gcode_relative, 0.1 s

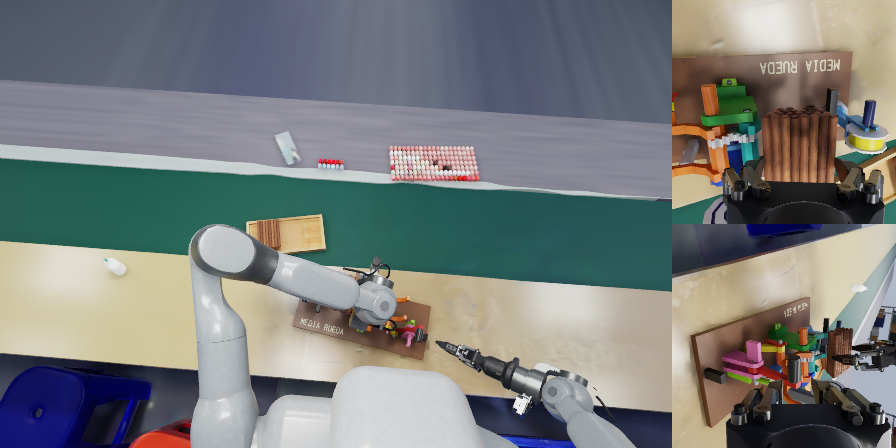R 253 -248 191, 40 78 -49, 8 50 86, 34. L 384 23 171, 30 21 -93, 17 95 27, 80. Camera 69 37 1256, 44 2 -90, 8 -100 1

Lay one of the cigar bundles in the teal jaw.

T1 G91 G1 X0.0 Y0.0 Z0.0 A0.0 B0.0 C0.0 S34.6
T2 G91 G1 X-0.8 Y-0.3 Z-1.3 A-0.1 B0.2 C0.1 S38.8
